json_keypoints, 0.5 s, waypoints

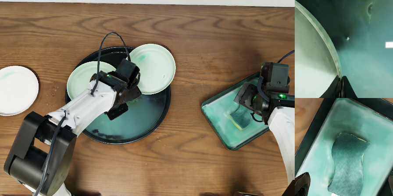R 317 -319 114, 36 -21 -91, -50 -86 0, 84. L 319 138 52, 18 20 -96, -80 -55 -26, 2. Camera 29 16 901, 35 0 -94, 2 -100 1
{"right": {"points": [274.3, -293.0, 223.3, 343.5, -273.7, 114.0, 291.1, -363.5, 114.4]}, "left": {"points": [297.5, 114.9, 167.6, 310.4, 132.3, 49.1, 328.2, 144.5, 54.9]}}

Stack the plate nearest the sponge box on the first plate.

{"right": {"points": [274.2, -292.7, 223.9, 343.3, -272.8, 114.7, 291.7, -362.7, 114.9]}, "left": {"points": [308.1, 107.2, 208.3, 329.7, 123.2, 91.0, 345.3, 134.2, 97.0]}}
